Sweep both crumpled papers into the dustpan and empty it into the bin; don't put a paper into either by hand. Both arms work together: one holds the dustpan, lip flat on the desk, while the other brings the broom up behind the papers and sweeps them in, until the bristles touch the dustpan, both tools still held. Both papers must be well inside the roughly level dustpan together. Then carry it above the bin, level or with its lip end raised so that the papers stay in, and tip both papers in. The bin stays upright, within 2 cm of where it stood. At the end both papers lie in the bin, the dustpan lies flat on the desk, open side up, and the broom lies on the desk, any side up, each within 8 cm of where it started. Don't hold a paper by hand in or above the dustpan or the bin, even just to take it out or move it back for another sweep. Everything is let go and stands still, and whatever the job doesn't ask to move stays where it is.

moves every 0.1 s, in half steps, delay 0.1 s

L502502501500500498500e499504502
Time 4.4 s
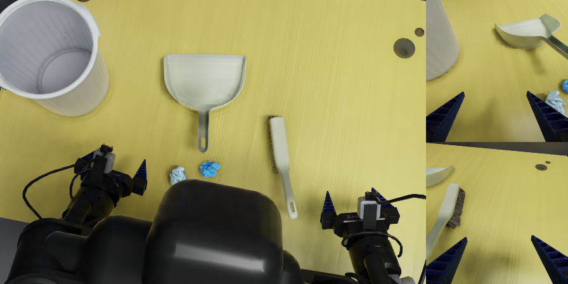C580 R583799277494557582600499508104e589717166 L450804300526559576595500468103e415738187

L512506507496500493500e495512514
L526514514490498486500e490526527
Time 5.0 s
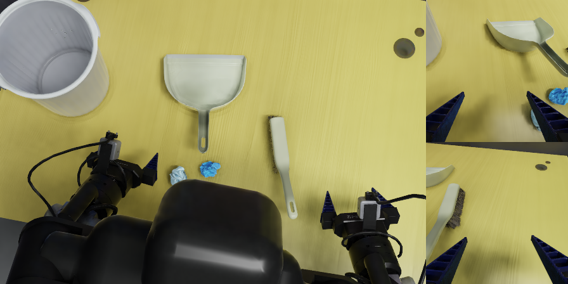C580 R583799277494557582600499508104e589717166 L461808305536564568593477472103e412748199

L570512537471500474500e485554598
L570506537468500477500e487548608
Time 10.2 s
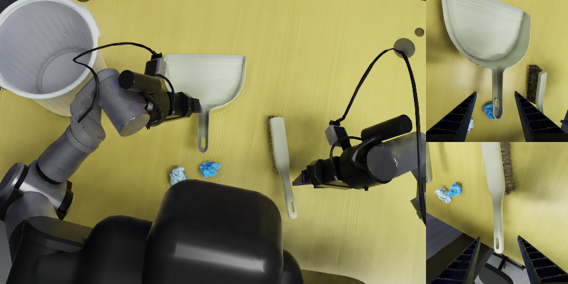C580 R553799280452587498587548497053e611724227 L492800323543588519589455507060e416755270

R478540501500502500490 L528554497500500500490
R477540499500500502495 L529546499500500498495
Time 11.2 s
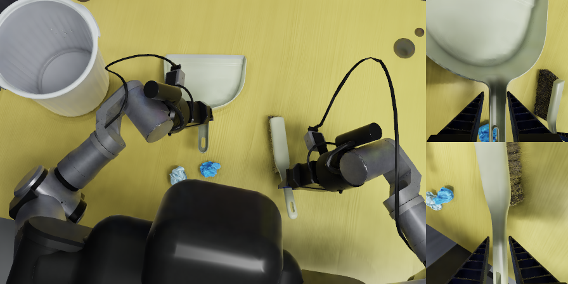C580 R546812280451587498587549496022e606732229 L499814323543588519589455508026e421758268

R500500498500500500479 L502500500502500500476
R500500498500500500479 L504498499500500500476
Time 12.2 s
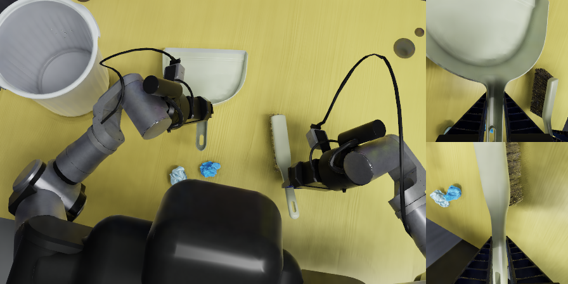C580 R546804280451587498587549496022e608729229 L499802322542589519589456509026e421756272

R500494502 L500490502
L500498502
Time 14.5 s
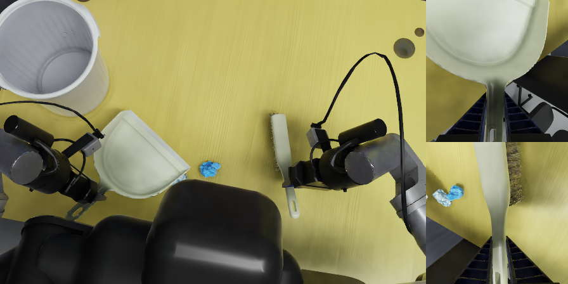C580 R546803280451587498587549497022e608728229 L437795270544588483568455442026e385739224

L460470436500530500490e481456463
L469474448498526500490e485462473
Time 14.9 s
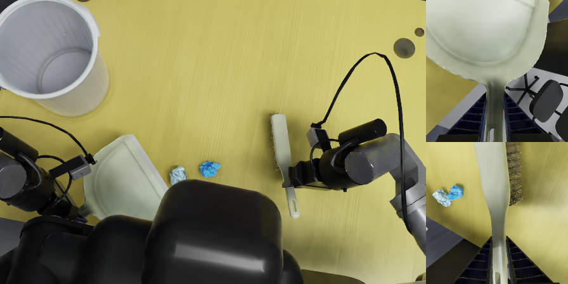C580 R546803280451587498587549497022e608728229 L430790259540588476556455430026e382732218

L496496491e497494497
L500498498
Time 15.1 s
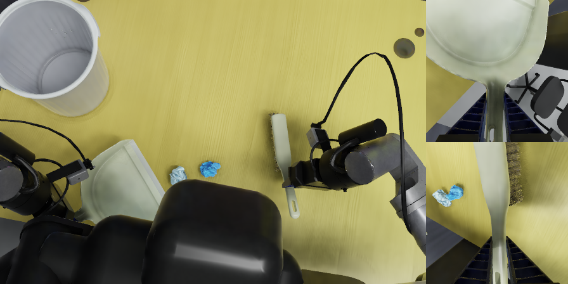C580 R546803280451587498587549497022e608728229 L429789258540588475556455430026e382731218

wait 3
R485502506498494500490e492510516
R448506515497478503490e468532557
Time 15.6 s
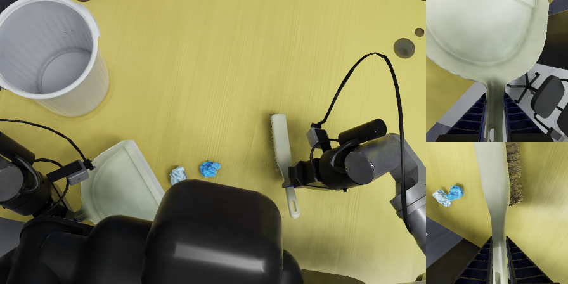C580 R546803280451587497587549498022e607730231 L429789258540588475555455430026e382730218

R407506522497456503490e437548599
R388500523496442501490e413542626
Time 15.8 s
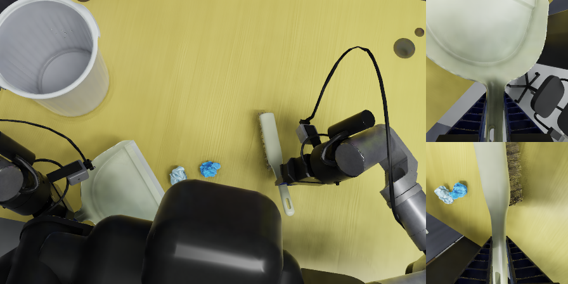C580 R537804282451587488586550510022e601734240 L429789258540588475555455430026e382730218

R397492518497442497490e410522622
R436494509498460492490e434506584
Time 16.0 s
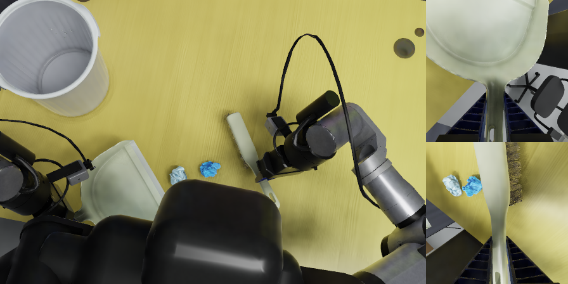C580 R525803284456587477582550527022e593737251 L429789258540588475555455430026e382730218

R476498504499484496490e469500534
hold
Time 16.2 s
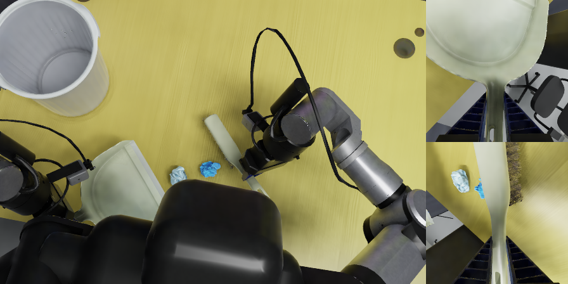C580 R522802285459587474581548533022e589737256 L429789258540588475555455430026e382730218

hold
hold
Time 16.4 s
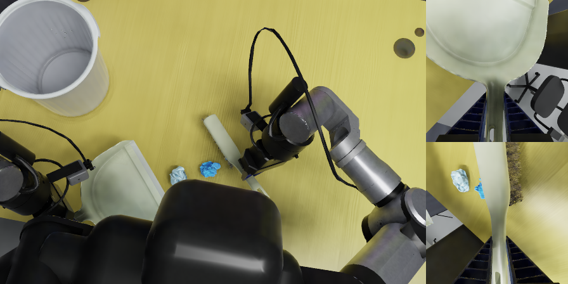C580 R522803285459587474581548533022e589737257 L429789258540588475555455430026e382730218

hold
R501504498 L500510500
R501506498 L500518500
R503512497 L502536500499500502490e485476508
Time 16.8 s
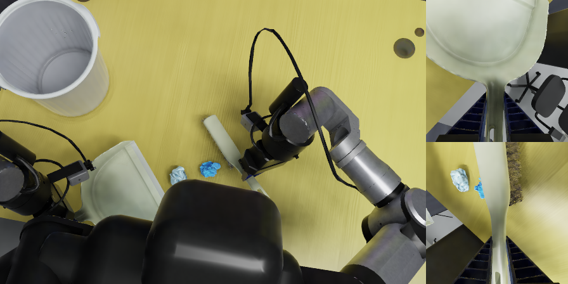C580 R522803284459587474581548533022e589737256 L429791258539589475555456429026e381730218

R505516497 L500550500e481472515
R507518494 L497556495495498503490
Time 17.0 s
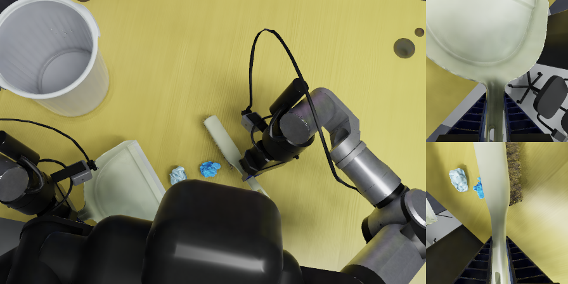C580 R523804284459587474581548533022e589738256 L430795258538589475555457429026e380728219

R507518494e508496498 L499558496495498503490
R506518492e508496498 L502560500e498508517
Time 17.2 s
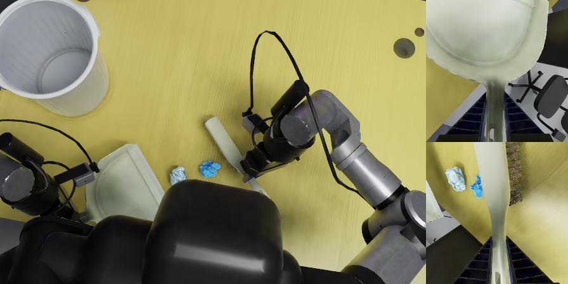C580 R524806283458587474581549533022e590737255 L429801258537589474556456429026e380728220

R507518494 L504560499496498501490e500508516
R493516489 L497552497
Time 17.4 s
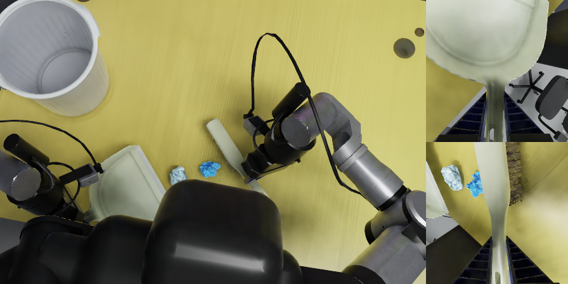C580 R524808283459587474581548533022e590737255 L430807258537589473556456430026e380730221

R484514483 L500544500499498502490
R459508473 L500528500
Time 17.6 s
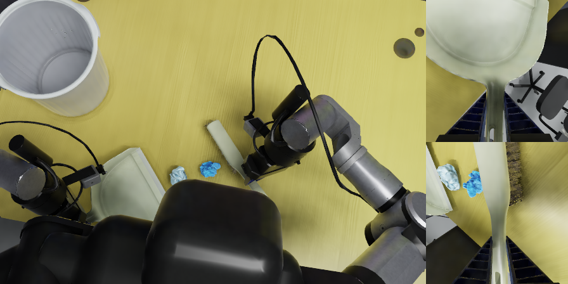C580 R523809282459587474581548533022e590738254 L430811258536589473556456430026e380731222

R443504466 L502512500
R457500473 L498506500
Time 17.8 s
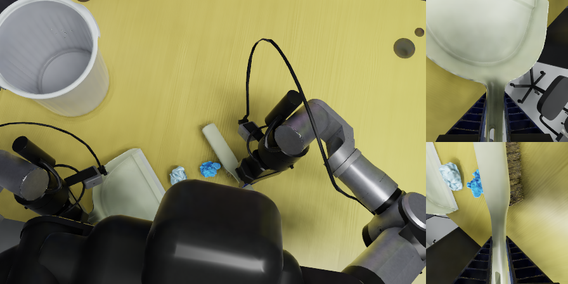C580 R518810279459587474582548532022e588740254 L430812258536589473556456430026e381732222

R457500473 L498504500
R445502470
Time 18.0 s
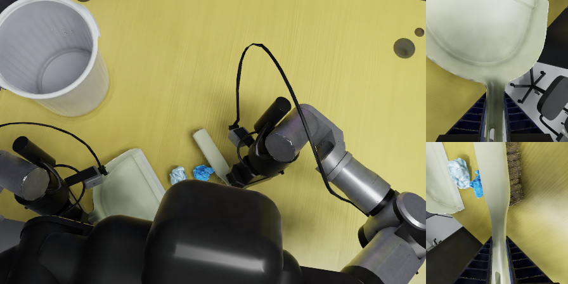C580 R515810277459588474582547532022e587741254 L430813258536589473556456430026e381732222

R449500469
R452500472
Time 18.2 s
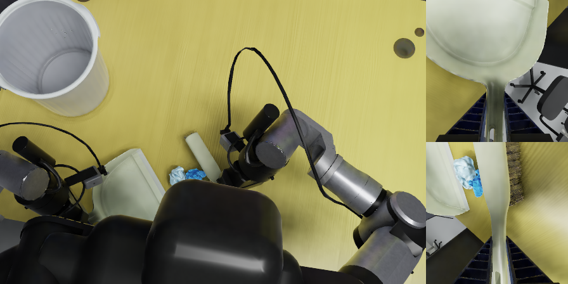C580 R508810273459587474582548533022e584743255 L430813258536589473557456430026e381732222

R443500468
R450498471
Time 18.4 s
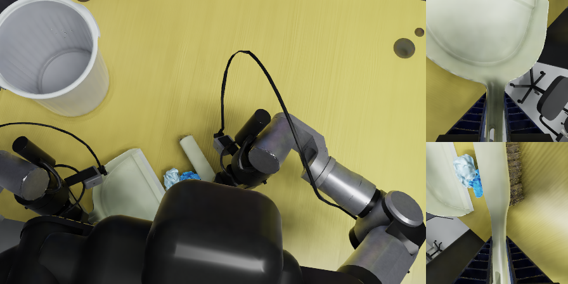C580 R503810270459587474582548532022e582744255 L430813258536589473557456430026e381732222

R454500472
R443500468
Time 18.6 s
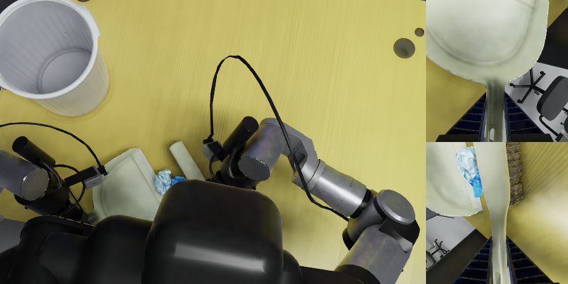C580 R500810268459588474582547532022e579746255 L430813258536589473557456430026e381732222

R450498471
R452500472
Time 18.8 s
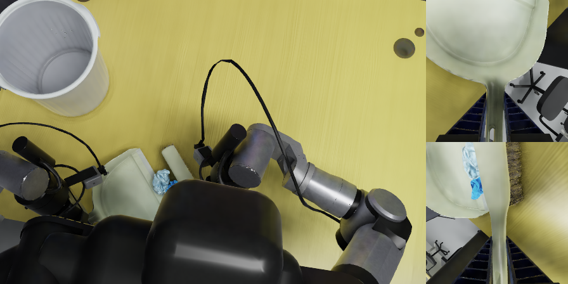C580 R493810265459587474581548533022e576748256 L430813258536589473557456431026e381732222

R445502470
R454498470
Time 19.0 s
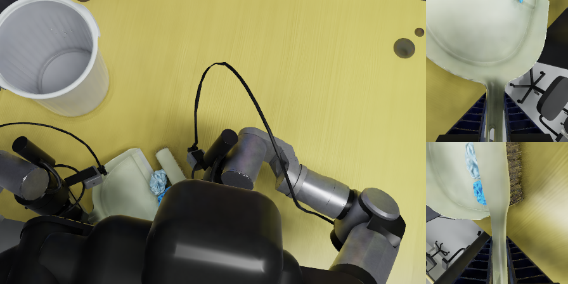C580 R488810262459587474581548533022e574749256 L430813258536589473557456431026e381732222

R457500473
R445500470
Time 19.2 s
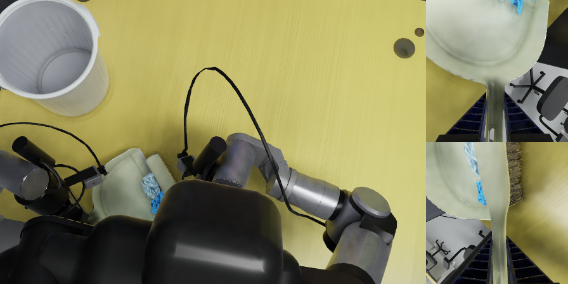C580 R485810260459588474582548533022e570750256 L430813258536589473557456431026e381732222

R437498462
R443502466
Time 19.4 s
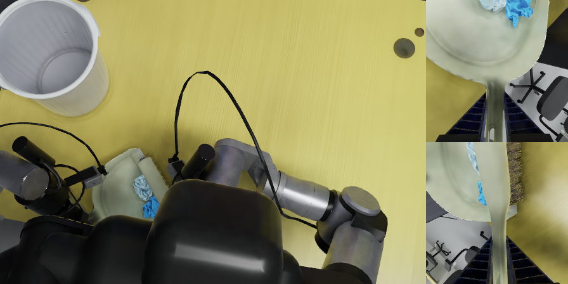C580 R477810256459587474581548533022e564752257 L430813258536589473557456431026e381732222

R459502475
R471500482
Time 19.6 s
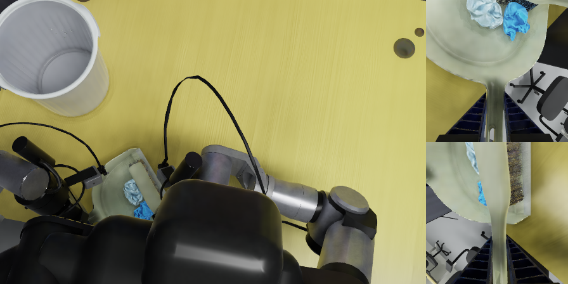C580 R473810254459587474581548533022e562753257 L430813258536589473557456431026e381732222

R493490496 L500492500
R505478503e509484520 L502486501501500498490
